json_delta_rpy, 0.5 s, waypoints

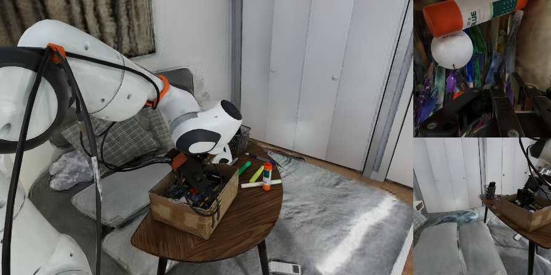R 437 138 79, -6 55 -83, -6 83 55, 18. Camera -52 -349 590, 71 53 -45, 58 -81 -5

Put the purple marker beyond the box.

{"arm": {"position": {"x": 19.0, "y": 9.7, "z": 1.6}, "rotation": {"roll": 1.8, "pitch": -2.7, "yaw": -0.2}, "grip": 0.22}}
